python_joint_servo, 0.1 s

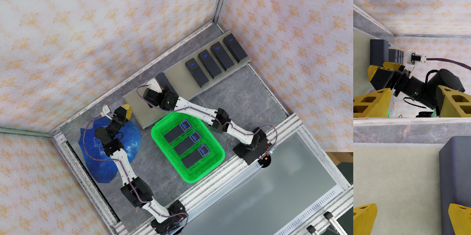R joints 28 142 140 -63 17 31, 531 -81 112, 48 -7 -87, -13 -99 0, 80. L joints -4 132 100 26 67 -86, 549 76 219, 26 -96 -5, 3 -4 100, 51. Camera 241 35 1424, 10 -9 -99, -66 -75 0
right.servo_j([0.491, 2.481, 2.440, -1.094, 0.298, 0.540])
right.gripper.move(0.080)
left.servo_j([-0.071, 2.301, 1.751, 0.459, 1.173, -1.503])
left.gripper.move(0.051)

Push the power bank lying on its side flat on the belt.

right.servo_j([0.466, 2.421, 2.373, -1.074, 0.286, 0.505])
right.gripper.move(0.079)
left.gripper.move(0.052)
